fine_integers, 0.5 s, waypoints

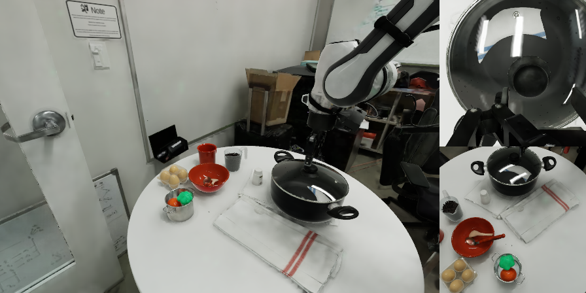R 557 -147 183, 0 1 -100, 5 100 1, 68. Camera 454 509 533, 51 -73 -46, -81 -58 1
55712,-14713,18281,-760,-31404,-89,6757

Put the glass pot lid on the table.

55641,-14968,16828,-720,-31396,-104,6764
